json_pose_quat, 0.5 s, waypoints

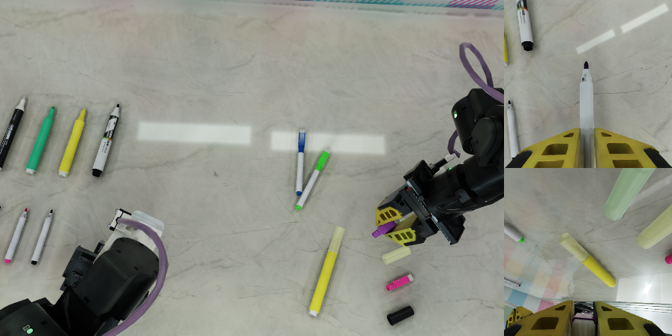R 321 -183 83, -22 57 -79, -74 -62 -24, 12. L 263 187 89, 59 9 -80, -32 -88 -34, 8. Camera 149 3 755, 35 1 -94, 4 -100 0
{"right": {"position": [0.321, -0.183, 0.083], "rotation": [0.235, -0.872, 0.366, 0.226], "gripper": 0.012}, "left": {"position": [0.263, 0.187, 0.089], "rotation": [0.115, -0.925, 0.211, -0.294], "gripper": 0.008}}

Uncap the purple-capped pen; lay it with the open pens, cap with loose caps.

{"right": {"position": [0.304, -0.262, 0.071], "rotation": [0.138, -0.840, 0.488, 0.192], "gripper": 0.000}, "left": {"position": [0.281, 0.258, 0.076], "rotation": [0.007, -0.943, 0.111, -0.313], "gripper": 0.000}}
